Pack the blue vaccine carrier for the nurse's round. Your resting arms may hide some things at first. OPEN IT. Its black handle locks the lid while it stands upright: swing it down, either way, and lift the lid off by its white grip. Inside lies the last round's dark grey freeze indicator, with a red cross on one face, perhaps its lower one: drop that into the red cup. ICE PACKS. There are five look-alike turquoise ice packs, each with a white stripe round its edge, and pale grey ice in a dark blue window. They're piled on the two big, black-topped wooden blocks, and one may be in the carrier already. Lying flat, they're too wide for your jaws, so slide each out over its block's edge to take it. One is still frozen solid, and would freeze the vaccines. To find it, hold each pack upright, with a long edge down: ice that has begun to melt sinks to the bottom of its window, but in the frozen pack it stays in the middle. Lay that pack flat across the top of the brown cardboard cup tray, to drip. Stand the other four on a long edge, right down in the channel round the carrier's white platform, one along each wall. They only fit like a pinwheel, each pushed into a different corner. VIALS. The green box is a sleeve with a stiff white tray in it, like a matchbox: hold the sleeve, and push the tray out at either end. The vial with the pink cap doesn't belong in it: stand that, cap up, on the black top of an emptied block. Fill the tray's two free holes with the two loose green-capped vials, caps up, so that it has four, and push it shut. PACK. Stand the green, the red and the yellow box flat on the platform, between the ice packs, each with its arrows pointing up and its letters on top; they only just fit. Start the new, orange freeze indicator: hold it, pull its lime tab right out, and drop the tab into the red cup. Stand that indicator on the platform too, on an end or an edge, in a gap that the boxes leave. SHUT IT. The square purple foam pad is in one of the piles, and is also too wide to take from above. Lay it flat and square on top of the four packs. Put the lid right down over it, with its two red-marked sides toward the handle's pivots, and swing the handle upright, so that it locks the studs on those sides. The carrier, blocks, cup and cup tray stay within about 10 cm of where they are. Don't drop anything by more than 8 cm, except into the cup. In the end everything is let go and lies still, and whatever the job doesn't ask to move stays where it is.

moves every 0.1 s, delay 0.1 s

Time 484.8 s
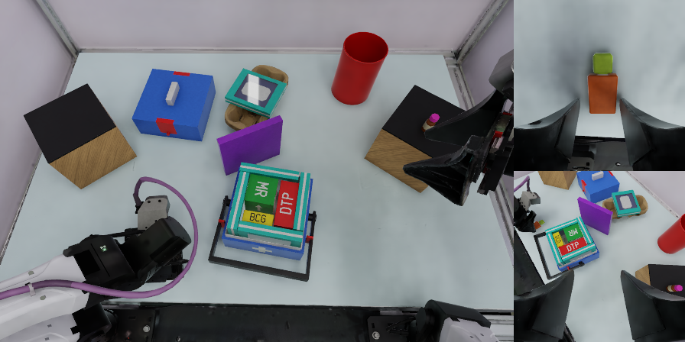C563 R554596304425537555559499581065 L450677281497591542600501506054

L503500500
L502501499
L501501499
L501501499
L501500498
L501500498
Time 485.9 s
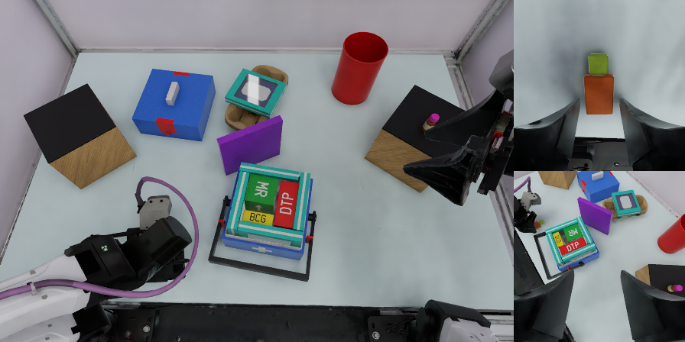C563 R554596304425537555559499581065 L451677281498591542600500505054

L500500500500500501460
L500500500500500500460
L500499501500500500466
L500499501500500500465
L500499500500500500465
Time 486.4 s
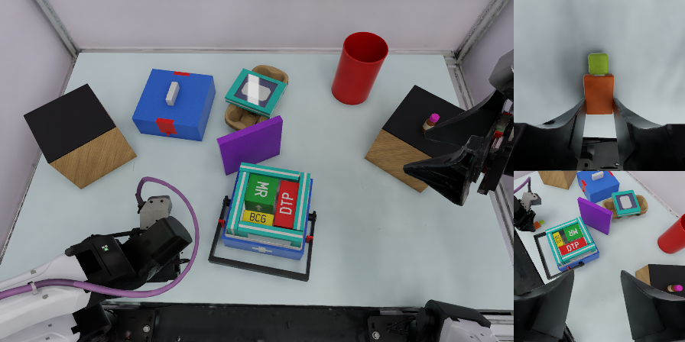C563 R554596304425537555559499581065 L451677281498591542600500505035

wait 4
R490506494498493501479 L498487498499501501490
R480513489496487501479 L496474496499501502490
R461523481495475502485 L500455497500503500490
R448531476495467502500 L504443499503505498490
R439536471494462503500 L528439493510520488490
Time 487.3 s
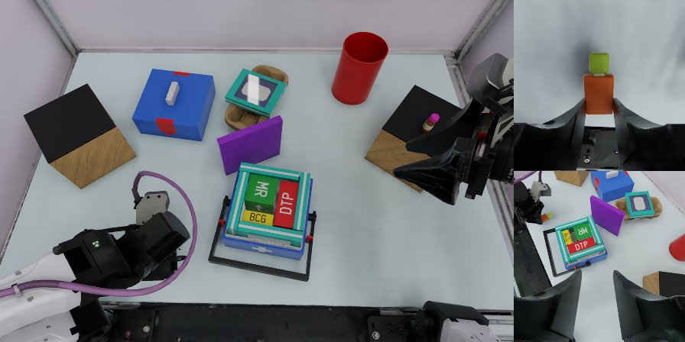C563 R545601299416539538543503590045 L452666282500590543600499504035

R437536469494460503500 L548440486517534481490
R437535470495460504500 L565448476522547475490
R438534470496460505500 L574450474525551471490
R439530470496460506500 L577456476526550469490
R441527470495461506500 L576462477526549468490
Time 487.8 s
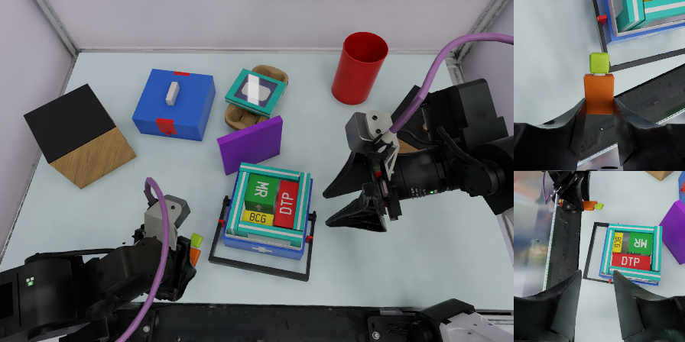C563 R522616288409541490496516599045 L470649274543576549587479455035

R448523474495466506500 L564477481522542473490
R455516479496471506500 L556483484519535476490
R468505486499480507500 L542487489514525482490
R479500490499487506500 L530490492510517486490
R490496493499493505500 L521487496506510489490
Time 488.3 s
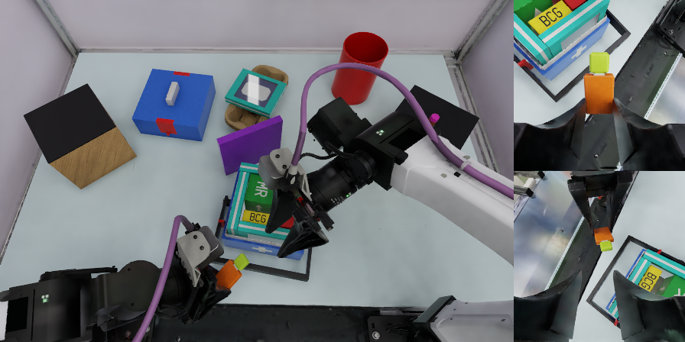C563 R505629279421538452459526588045 L486647268576555535554476419035

R495491496499496505500 L515488497504506490490
R496489498499498505500 L512489498502504492490
R497489498499498505500 L510490498502503492490
R497489498499499504500 L509491499502502493490
R497489498499499504500 L509492498502502494490
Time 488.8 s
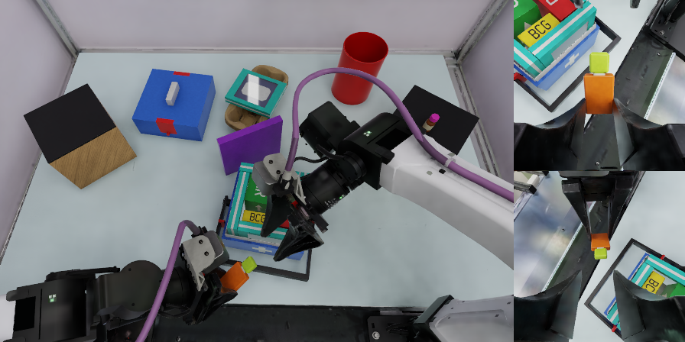C563 R503630278422537449456525586045 L489647267580551532549477416035

R497491498499499503500 L507492499501502494490
R498493498 L506492499501501495490
R499496498 L504494500501501496490
L502497500
hold
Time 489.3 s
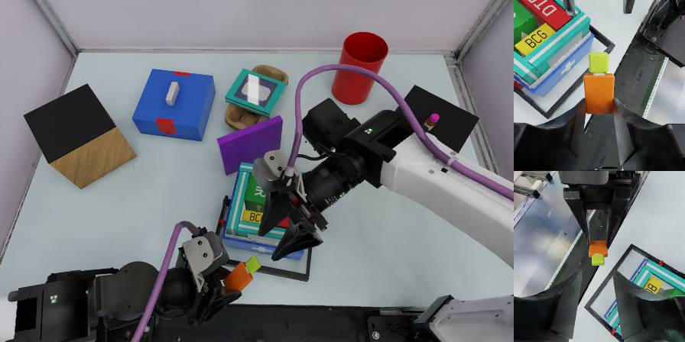C563 R503627278422535448454524586045 L491645267583546532546476415035

hold
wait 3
R496504500
R491508499502500500500
R487512496
R486517494
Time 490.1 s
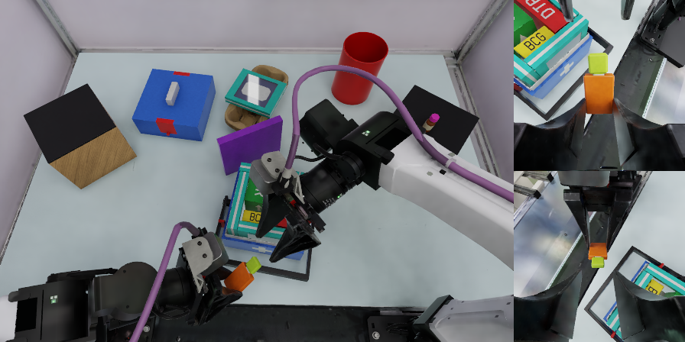C563 R501627277422534447453523585045 L491644267583546531545475414035

R488522492
R489521492501503499500
R492518493501503498500
R494517494501502498500
R497513499501503498500
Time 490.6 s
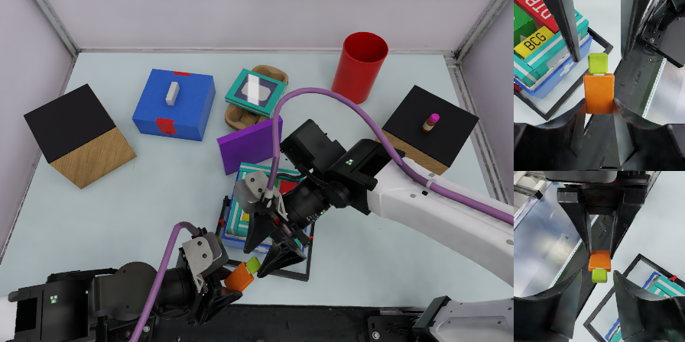C563 R496633272423533445451526583045 L491644267583546531545475414035

R500512501502503498500
R501510503502503497500
R502509503502503497500
R502509502502503497500
R502509502502503497500
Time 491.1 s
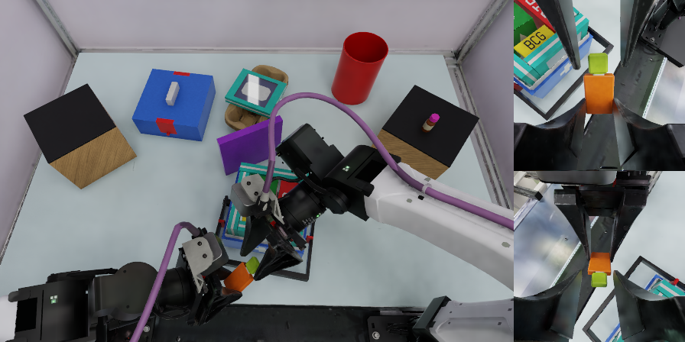C563 R495634271423532445451526583045 L491645267583546531545476414035

R503508502502502498500
R502505502
R501502501
hold
hold
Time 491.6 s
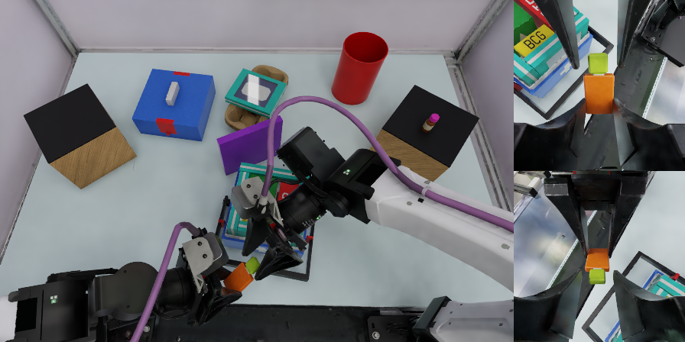C563 R496636272423535447453526585045 L491645267583546531545476414035

hold
hold
hold
R500500500500500500460
R500500500500500500460
R500500500500500500469
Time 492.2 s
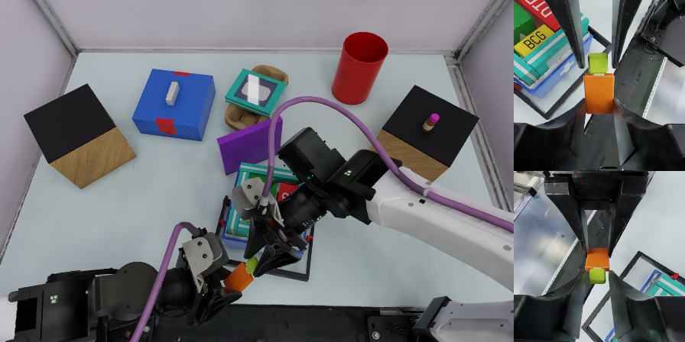C563 R496636272423535447453525585027 L491645267583546531545476414035

R500500500500500500480
R500500500500500500480
R500500500500500500480
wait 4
L500500500500499500520
L500500500500499500520
L500499500499500500519
hold
